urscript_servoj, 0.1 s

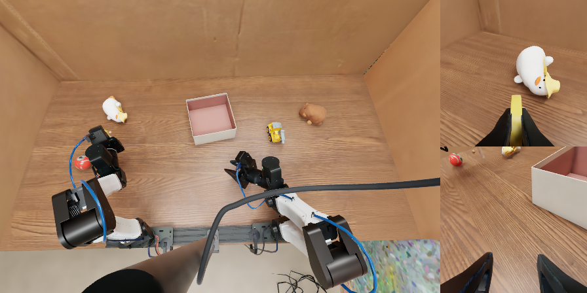R joints 15 69 10 29 -39 -12, 244 -73 99, 47 79 -39, 82 -56 -13, 38. L joints 24 93 26 49 -1 0, 383 420 122, 87 40 -30, 42 -91 1, 8. Camera 5 -16 893, 38 -3 -92, -4 -100 1
servoj([0.2701, 1.2099, 0.1760, 0.4975, -0.6869, -0.2129]) # right
rq_move(149) # right
servoj([0.4140, 1.6181, 0.4604, 0.8569, -0.0162, 0.0024]) # left
rq_move(233) # left

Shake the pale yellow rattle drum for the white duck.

servoj([0.3156, 1.6109, 0.4577, 0.8512, -0.0796, 0.0007]) # left
rq_move(255) # left
